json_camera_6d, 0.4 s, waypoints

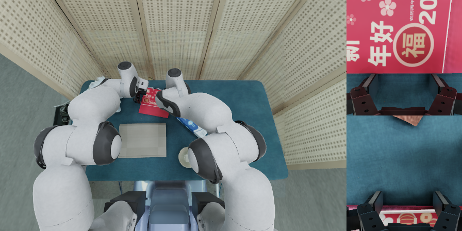R -5 -89 965, -3 37 93, -19 91 -37, 64. L -237 -129 978, 2 37 93, -15 92 -36, 64. Camera 877, 1 -37 -93
{"right": {"position": [-0.005, -0.089, 0.965], "rotation": [0.982, 0.185, -0.041, -0.187, 0.909, -0.372], "gripper": 0.064}, "left": {"position": [-0.237, -0.129, 0.978], "rotation": [0.988, 0.135, -0.073, -0.152, 0.919, -0.364], "gripper": 0.064}}

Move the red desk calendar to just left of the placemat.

{"right": {"position": [-0.014, -0.107, 0.922], "rotation": [0.981, 0.191, -0.029, -0.188, 0.912, -0.365], "gripper": 0.064}, "left": {"position": [-0.226, -0.143, 0.934], "rotation": [0.988, 0.128, -0.082, -0.150, 0.917, -0.370], "gripper": 0.064}}
